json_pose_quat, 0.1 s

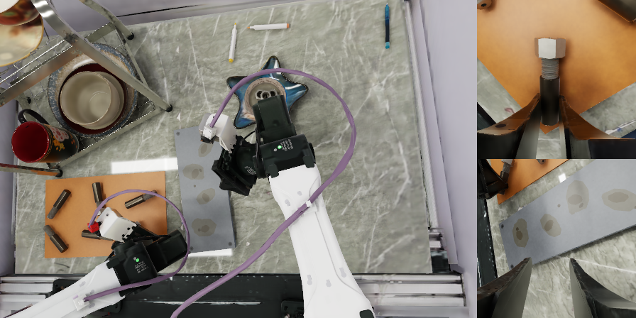R 326 -78 121, -11 84 -53, 87 -17 -46, 45. L 157 133 23, 20 51 -84, 83 -55 -14, 20. Camera 304 -194 707, 10 15 -98, 3 -99 -14
{"right": {"position": [0.326, -0.078, 0.121], "rotation": [0.439, -0.738, -0.471, -0.202], "gripper": 0.045}, "left": {"position": [0.157, 0.133, 0.023], "rotation": [0.191, -0.853, -0.436, -0.214], "gripper": 0.020}}

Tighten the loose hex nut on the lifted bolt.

{"right": {"gripper": 0.044}, "left": {"position": [0.157, 0.131, 0.024], "rotation": [0.186, -0.853, -0.438, -0.215], "gripper": 0.000}}
